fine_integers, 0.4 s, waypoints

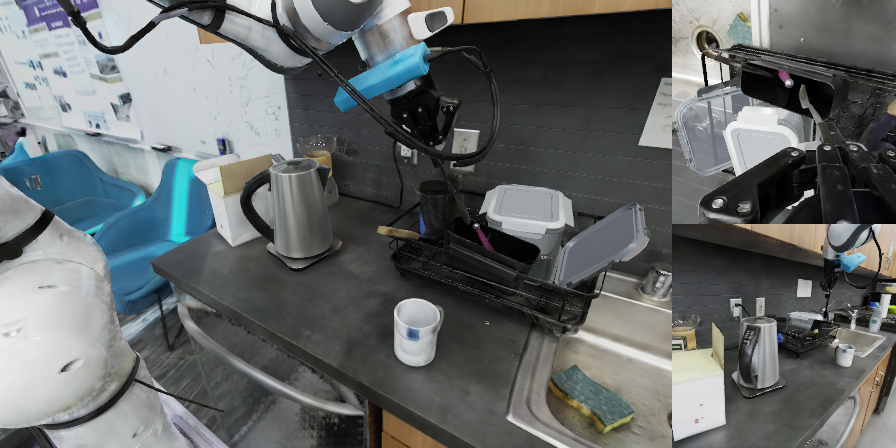R 488 -228 314, 19 -37 -91, 4 93 -37, 2. Camera -56 -413 500, 71 52 -47, 56 -82 -6
48790,-22824,31438,53,28900,-5571,192

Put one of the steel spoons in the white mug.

38495,-24653,27009,2812,31314,-473,45
